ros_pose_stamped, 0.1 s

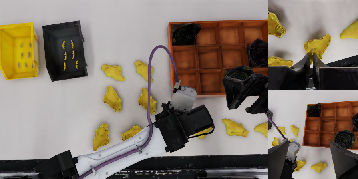R 289 -258 304, 88 22 -42, 11 -96 -27, 87. L 192 -115 60, 28 -13 -95, -32 -95 3, 6. Camera 155 -8 863, 19 0 -98, 0 -100 0
right_pose: {position: {x: 0.2892, y: -0.2580, z: 0.3040}, orientation: {x: -0.842, y: 0.022, z: -0.519, w: 0.145}}
right_gripper: {position: 0.0868}
left_pose: {position: {x: 0.1919, y: -0.1145, z: 0.0595}, orientation: {x: 0.975, y: -0.160, z: 0.149, w: 0.041}}
left_gripper: {position: 0.0063}

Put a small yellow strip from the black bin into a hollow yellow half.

right_pose: {position: {x: 0.2892, y: -0.2580, z: 0.3042}, orientation: {x: -0.842, y: 0.022, z: -0.519, w: 0.145}}
left_pose: {position: {x: 0.1861, y: -0.1203, z: 0.0580}, orientation: {x: 0.976, y: -0.152, z: 0.150, w: 0.038}}
left_gripper: {position: 0.0000}
